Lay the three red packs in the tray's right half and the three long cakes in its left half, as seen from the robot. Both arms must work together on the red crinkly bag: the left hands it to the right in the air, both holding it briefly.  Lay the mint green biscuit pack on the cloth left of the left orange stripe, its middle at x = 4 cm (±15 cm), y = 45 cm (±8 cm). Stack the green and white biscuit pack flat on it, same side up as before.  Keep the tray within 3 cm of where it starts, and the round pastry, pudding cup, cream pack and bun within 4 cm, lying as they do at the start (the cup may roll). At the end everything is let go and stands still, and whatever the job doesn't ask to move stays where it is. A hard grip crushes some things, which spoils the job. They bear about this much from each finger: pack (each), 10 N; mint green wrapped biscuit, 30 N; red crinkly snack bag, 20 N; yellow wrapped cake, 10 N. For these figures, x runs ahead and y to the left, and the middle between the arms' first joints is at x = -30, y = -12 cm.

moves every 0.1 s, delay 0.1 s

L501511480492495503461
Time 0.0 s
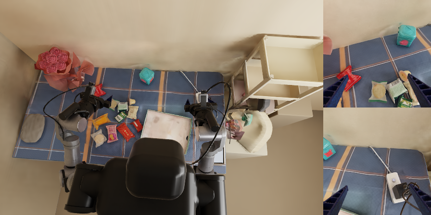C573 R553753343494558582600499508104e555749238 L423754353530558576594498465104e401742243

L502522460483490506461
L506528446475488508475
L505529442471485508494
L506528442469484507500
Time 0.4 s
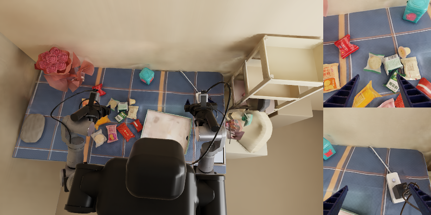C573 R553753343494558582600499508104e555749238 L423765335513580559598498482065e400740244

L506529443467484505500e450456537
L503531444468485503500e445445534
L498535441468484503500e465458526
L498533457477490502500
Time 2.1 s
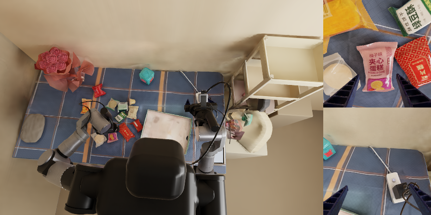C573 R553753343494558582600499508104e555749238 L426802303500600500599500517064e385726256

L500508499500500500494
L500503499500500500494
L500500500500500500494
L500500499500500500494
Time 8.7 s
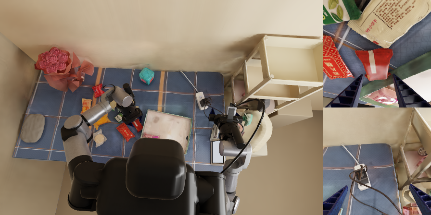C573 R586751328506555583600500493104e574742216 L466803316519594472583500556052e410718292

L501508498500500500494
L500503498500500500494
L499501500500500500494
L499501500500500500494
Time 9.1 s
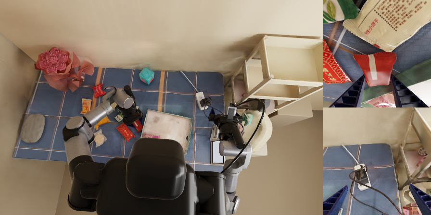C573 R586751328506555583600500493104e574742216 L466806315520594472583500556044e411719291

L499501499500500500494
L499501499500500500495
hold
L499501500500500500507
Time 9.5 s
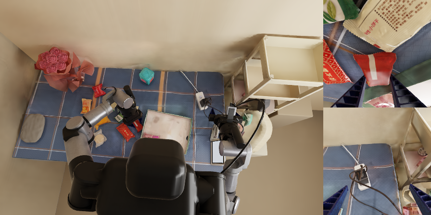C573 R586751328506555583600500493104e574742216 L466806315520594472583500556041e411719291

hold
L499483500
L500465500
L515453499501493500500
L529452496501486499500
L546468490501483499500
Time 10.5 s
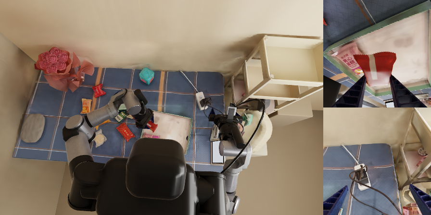C573 R586751328506555583600500493104e574742216 L491787310528594482554500584041e414719292

L561498484500480499500
L560499484500483499500
L558501485501485499500
L544510489500492500500
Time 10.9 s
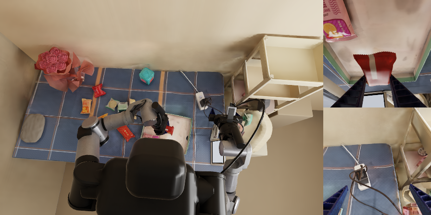C573 R586751328506555583600500493104e574742216 L516787305533594491527500596041e428725292

L531517492e530508493
L514524499e516508492
L505527498
L498528500
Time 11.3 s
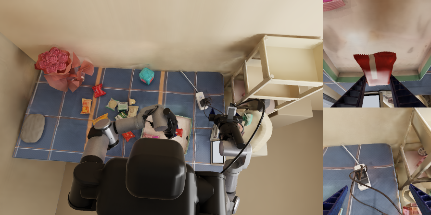C573 R586751328506555583600500493104e574742216 L527795302534594492523500597041e439729289

L499525499
L500518499
L500513499
L501506500500500500514
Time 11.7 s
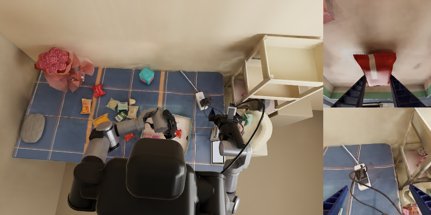C573 R586751328506555583600500493104e574742216 L527804302533594492523500597041e439731287

L500502500500500500509e499494506
Le499494507
L500499502
L501498500
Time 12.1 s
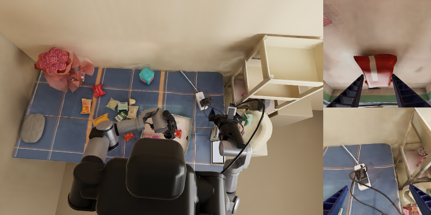C573 R586751328506555583600500493104e574742216 L527805302533594492523500597050e439730288

L501498500
hold
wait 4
L500478500
L499455500
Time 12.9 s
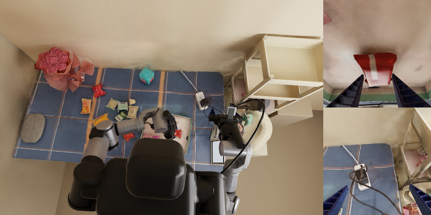C573 R586751328506555583600500493104e574742216 L527804302533594492523501597050e438729289

L480453505501506499517
L458463507501511499517
L441481510501513500510
L439492508500515499500
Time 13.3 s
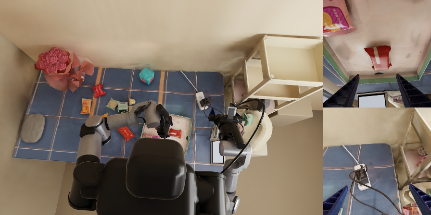C573 R586751328506555583600500493104e574742216 L515788303532594489533500594066e427724293

L434499508500515501500e454495490
L435499509500515500500e458495487
L436499507499515500500
L434499509500514500500
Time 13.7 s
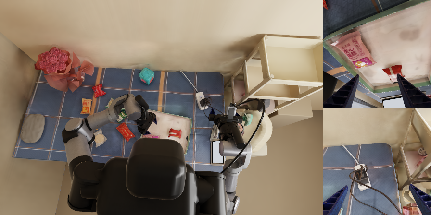C573 R586751328506555583600500493104e574742216 L488786306529594481554500584067e409720290

L435499509500514500500
L434500509500514501500
L436501509500512501500
L436502508500511501500
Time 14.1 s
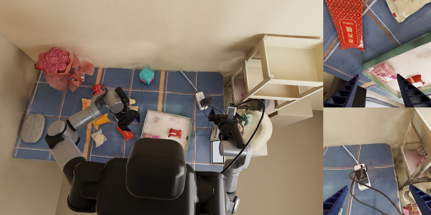C573 R586751328506555583600500493104e574742216 L461785309524594476572499570067e395713285

L451509504499508500500e485497488
L466516500499504500500e492503490
L484512498
L494504499
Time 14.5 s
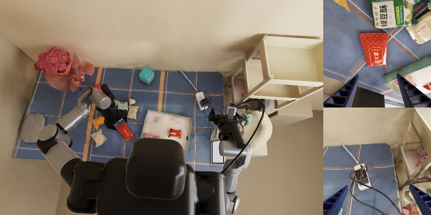C573 R586751328506555583600500493104e574742216 L443789310522594473579500562067e389711281

hold
hold
L503518495
L507535490
L507539485
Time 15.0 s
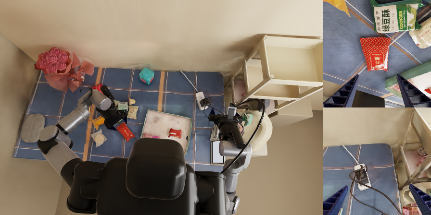C573 R586751328506555583600500493104e574742216 L444794309522594474579499562067e390713280

L506535488
L504525491500501500495
L502516493499501501495
L501508498500500501494
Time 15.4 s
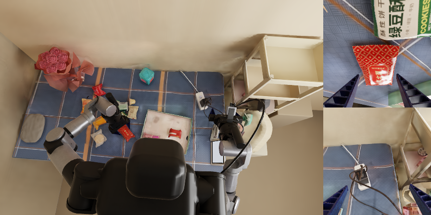C573 R586751328506555583600500493104e574742216 L446806305521594473579500561064e393719278

L500503499500500500494
L500500500500500500494
L500500499500500500494
hold
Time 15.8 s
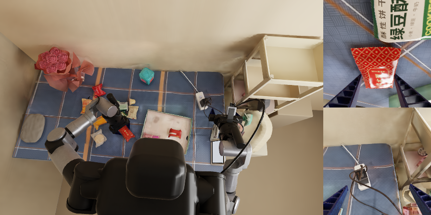C573 R586751328506555583600500493104e574742216 L447807305521594473579500561056e393719278

hold
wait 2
L499480500500499500495
L500460500500499500508
L518453498501495499500
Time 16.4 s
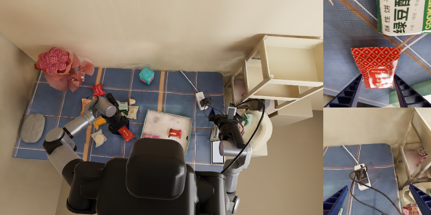C573 R586751328506555583600500493104e574742216 L446802304521594473578501562055e392718278

L536456493501490499500
L553473486500488499500
L562488484501487499500
L566496481500486499500
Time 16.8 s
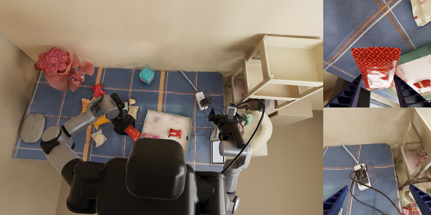C573 R586751328506555583600500493104e574742216 L462789301525594477566501575055e392716280

L565498482500486499500e534529504
L565499482500486499500e540531502
L565498480500485499500
L564499480500485499500
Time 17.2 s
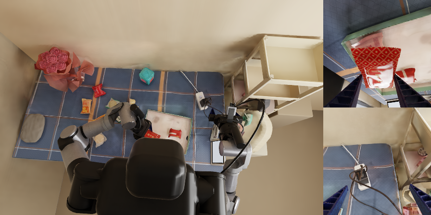C573 R586751328506555583600500493104e574742216 L489788295530594484546500589055e407727282

L565498481500486499500
L563501481500488500500
L563502482500489500500e557515494
L548511485500494500500e544510493
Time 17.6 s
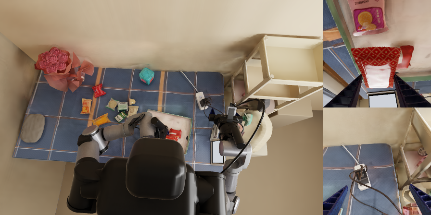C573 R586751328506555583600500493104e574742216 L516788289533594491526500597055e426734283

L535518489
L516526496
L505527498
L498528499
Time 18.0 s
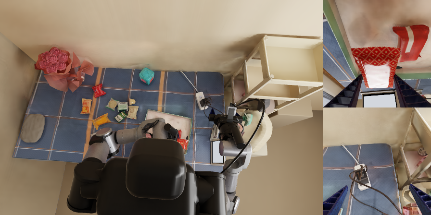C573 R586751328506555583600500493104e574742216 L528796286534594492523500597055e438737280

L499526498
L500519499e499498503
L499514499e499496506
L499506501501500501514
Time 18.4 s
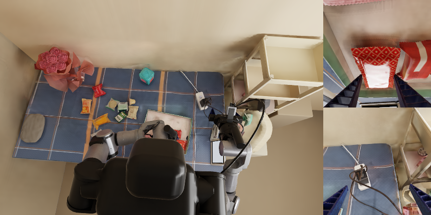C573 R586751328506555583600500493104e574742216 L528805285534594492523500597055e437738279

L499503500500500501507
hold
hold
hold
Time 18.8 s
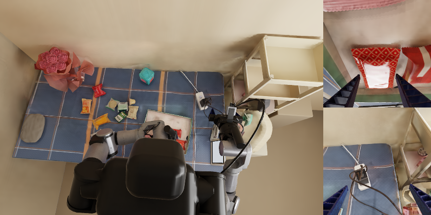C573 R586751328506555583600500493104e574742216 L527806286533594492522500598063e437737280

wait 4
L500476500
L500452500
L485449516502497501500
L465460530502495504500
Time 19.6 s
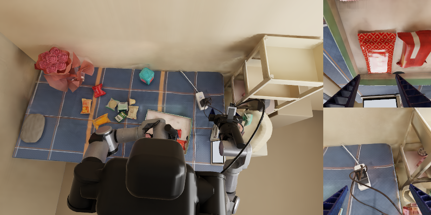C573 R586751328506555583600500493104e574742216 L526795286532594492522501598063e436735283

L452478540502494505500
L450489543502493505500
L444496543501492507500
L445496542501492507500
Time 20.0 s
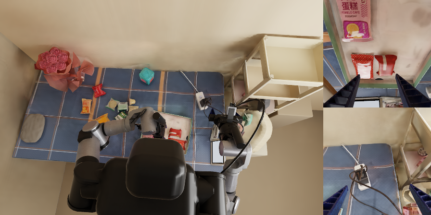C573 R586751328506555583600500493104e574742216 L506786301525597497513500599063e424729288

L445496543501492507500
L445497543501492507500
L445496544501492507500
L445496544500492507500
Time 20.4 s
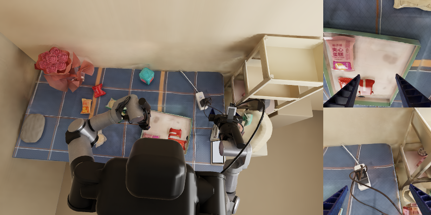C573 R586751328506555583600500493104e574742216 L483785318516599500503500600063e412722290

L444496544500491507500
L444497544500491507500
L445498543500493507500
L446498542500493506500
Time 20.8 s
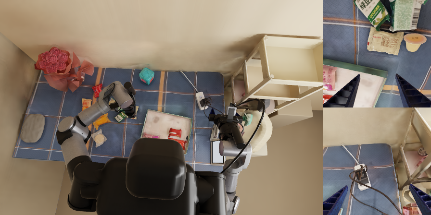C573 R586751328506555583600500493104e574742216 L461784335506600501492500600063e406715291

L458506532499494504500
L470514523500496503500
L485511510
L495504502
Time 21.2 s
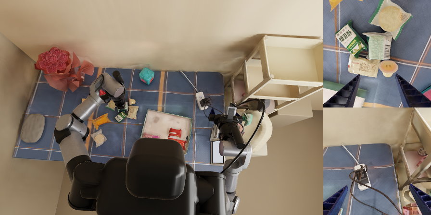C573 R586751328506555583600500493104e574742216 L445786347501600500486500599063e406712293

hold
hold
L500518500
L500536501499502500500
L498543497
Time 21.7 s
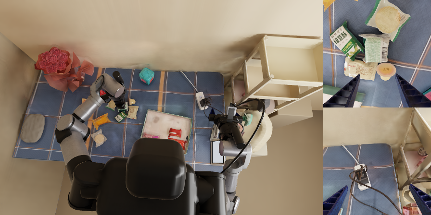C573 R586751328506555583600500493104e574742216 L445791348501600501487499599063e407713293

L497538498
L497527498500499501495
L497518498500499501495
L498509499500500500494
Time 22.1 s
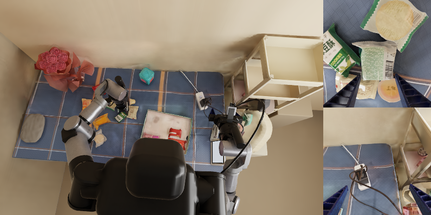C573 R586751328506555583600500493104e574742216 L445804347500600500487500599060e411718292

L499504498499500500494
L499501499499499500494
L499501499500500500494
L499501499500500500495
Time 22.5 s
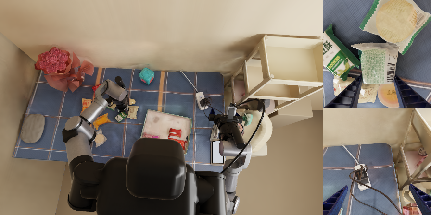C573 R586751328506555583600500493104e574742216 L445805347501600500487500599053e412719292

hold
hold
hold
hold
L499479499500500501495
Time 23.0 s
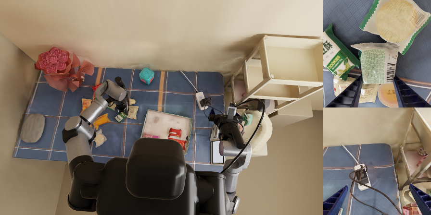C573 R586751328506555583600500493104e574742216 L445805347501600500487500599052e411718292

L499458499500501501508
L485450498501506499500
L467455491501510499500
L447475483501511500500
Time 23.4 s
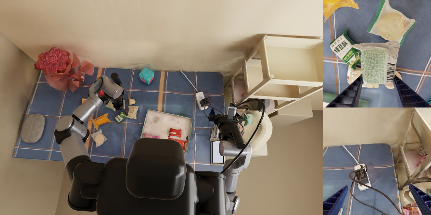C573 R586751328506555583600500493104e574742216 L440791345500600499492501600051e403713290

L442490479501513500500
L436499476500513500500
L438499477500513500500
L437500477500512500500e469487466
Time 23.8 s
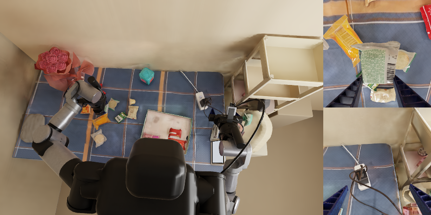C573 R586751328506555583600500493104e574742216 L415786336500600500512500599051e385706279

L437499477500513500500e473487467
L436499477500512500500
L435499478500511500500
L435502477500510500500
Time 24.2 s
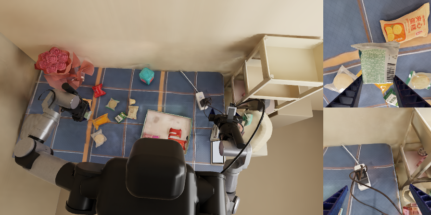C573 R586751328506555583600500493104e574742216 L389786326500600500531500595051e375699266

L435504477500508501500
L450514482500504501500
L465522488
L485527494
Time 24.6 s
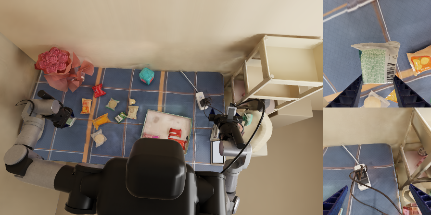C573 R586751328506555583600500493104e574742216 L366790317499600500541500591051e371696259

L495528498
L502526502
L501523503
L501517503
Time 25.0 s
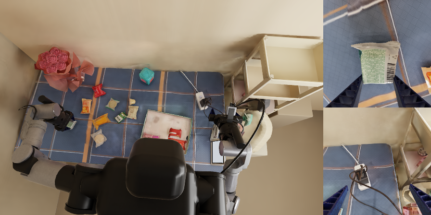C573 R586751328506555583600500493104e574742216 L364801315500600500541501591051e373702260

L501512502
L501505503501501500514
L501501502500501500513
L501499502500500500507
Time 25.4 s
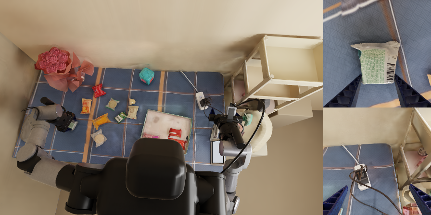C573 R586751328506555583600500493104e574742216 L364806315500600500541500591060e375706261

L501499502
L501500502
L501500502
L501499502
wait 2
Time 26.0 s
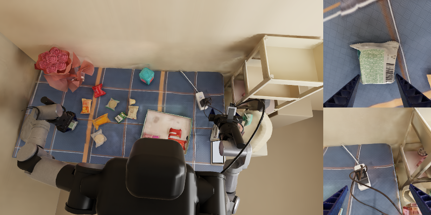C573 R586751328506555583600500493104e574742216 L364805316500600500541500591064e375705261

L500479501
L500459501500499500500
L503459506500482499500
L509470509500466498500
L511480514500462498500
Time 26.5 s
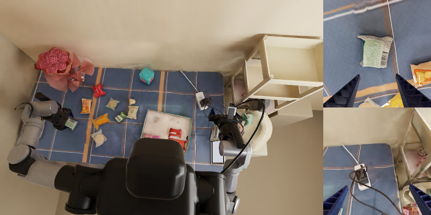C573 R586751328506555583600500493104e574742216 L365792318501600500522500598064e372698260

L512485518500462498500
L514490520501462497500
L514492520501462497500
L514495520501461498500e505510505
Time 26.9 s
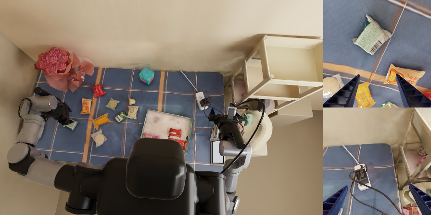C573 R586751328506555583600500493104e574742216 L370786325504600501464500593064e373697262

L513495521501461498500e505511505
L516496521502462498500
L514496521502462499500
L517498522503463498500
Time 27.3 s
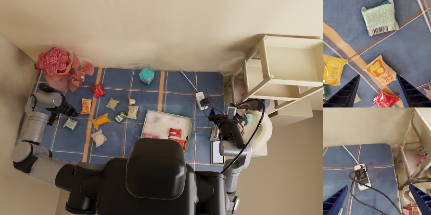C573 R586751328506555583600500493104e574742216 L374784334503600505418500557064e374701264

L516499523503462499500
L516505522502467499500
L515511521501473499500
L508508511500485500500
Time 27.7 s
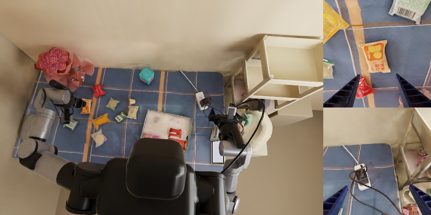C573 R586751328506555583600500493104e574742216 L380785343501599510400500508064e377704268

L503502503500497500500
hold
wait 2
L499518501500497500500
L498536502500495500500
